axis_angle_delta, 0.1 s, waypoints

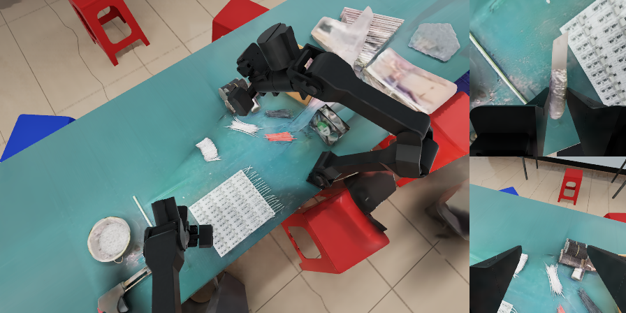R 351 -317 294, 77 -2 -64, -1 -100 2, 86. L 281 106 63, 13 -1 -99, -81 -58 -10, 17. Camera 150 3 785, 18 -27 -95, -84 -55 -1

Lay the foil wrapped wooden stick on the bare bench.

left position: 7.8 -4.0 1.4; rotation: 0.15 -0.54 -0.83 21.7; gripper: 0.0
